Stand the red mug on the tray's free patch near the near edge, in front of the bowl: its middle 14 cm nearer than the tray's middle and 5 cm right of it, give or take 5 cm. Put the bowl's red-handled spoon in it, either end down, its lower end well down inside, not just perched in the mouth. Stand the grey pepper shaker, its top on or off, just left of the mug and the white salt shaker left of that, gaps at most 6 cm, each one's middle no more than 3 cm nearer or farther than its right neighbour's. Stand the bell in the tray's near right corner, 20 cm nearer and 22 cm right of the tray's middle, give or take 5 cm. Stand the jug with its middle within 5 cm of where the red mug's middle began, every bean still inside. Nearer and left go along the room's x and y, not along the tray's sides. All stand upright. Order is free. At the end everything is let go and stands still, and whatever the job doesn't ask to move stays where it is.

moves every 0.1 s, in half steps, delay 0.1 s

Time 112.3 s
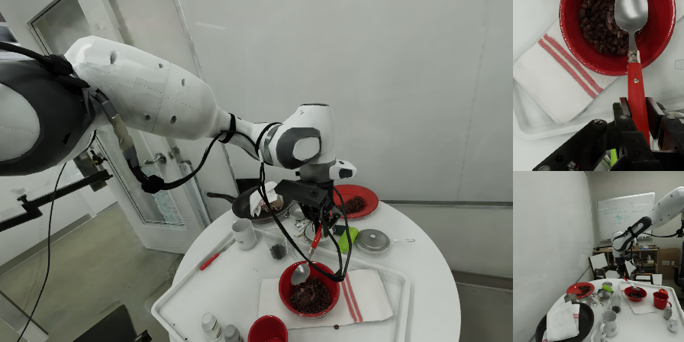C523 R521610366490599492436500577016e431498315

R503500503
R503500503
R502498502
R488478490505494497490
R473458477511486494490
R439442452522474489490
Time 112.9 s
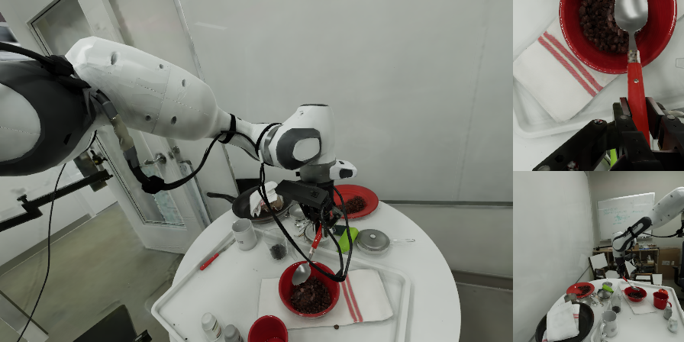C523 R522610367493600493434500575016e430495314

R432444449521478492490
R399436427528470488490
R373432414534462485490
R350430401541452481490
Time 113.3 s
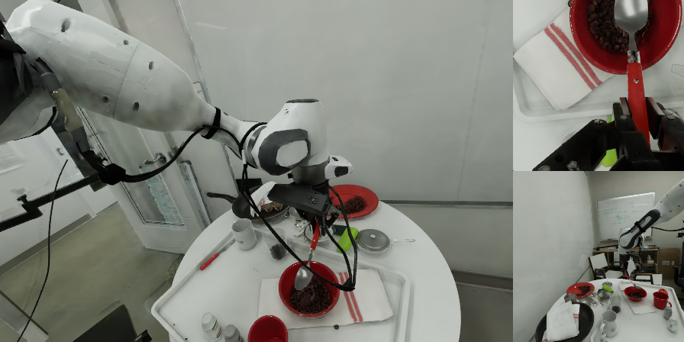C523 R516604361500600506424496565016e422483306

R333426388544448478490
R333424386542448477490
R364438408528460480490
R372442415526462478490
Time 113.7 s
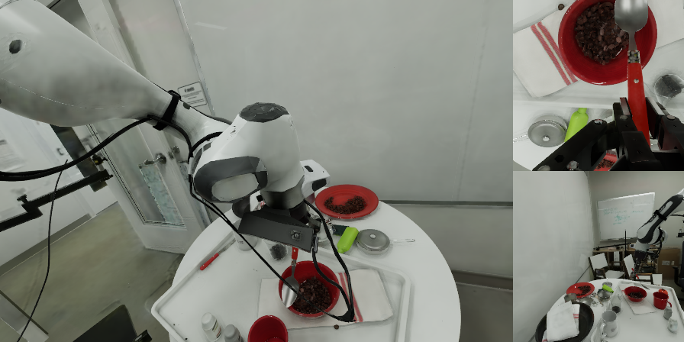C523 R499595347505595530410491544016e408468292

R402458441519472482490
R397456438523466481490
R420466450517474484490
R415470445521470481490
